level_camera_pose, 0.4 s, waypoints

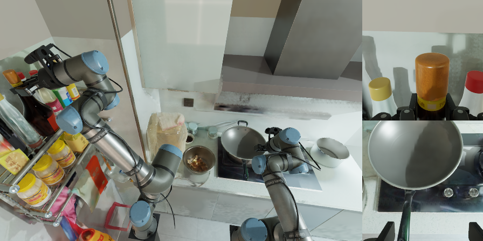R 495 842 654, 8 90 43, 99 -2 -14, 88. L -558 326 528, -96 26 -4, -4 0 100, 34. Camera 1255, 0 67 74, 100 0 0
R624710413508590543599498486088 L360581382404526496496500600034

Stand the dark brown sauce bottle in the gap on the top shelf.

L361582382404526495495500600054
